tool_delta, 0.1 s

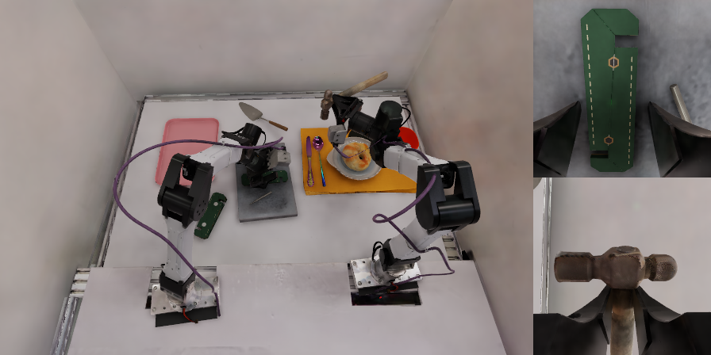R 196 680 648, -80 6 60, -1 -100 9, 20. L -25 915 511, 54 84 5, 12 -1 -99, 70. Camera 954, -2 87 49, 100 2 0

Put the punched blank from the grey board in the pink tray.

R500500500500500500480 L499498500500499500487
